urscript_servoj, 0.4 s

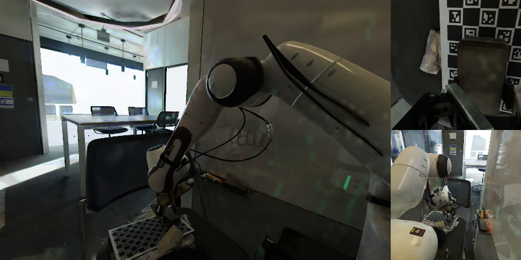R joints 3 53 -2 -98 -18 146 25, 627 -18 18, -6 -19 -98, 13 97 -20, 53. Camera 105 390 535, 68 -72 -16, -72 -69 6
servoj([0.0493, 0.9325, -0.0402, -1.7053, -0.3226, 2.5526, 0.4319])
rq_move(101)

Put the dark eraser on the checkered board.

servoj([0.0417, 0.9437, -0.0277, -1.6844, -0.2933, 2.5324, 0.4122])
rq_move(216)
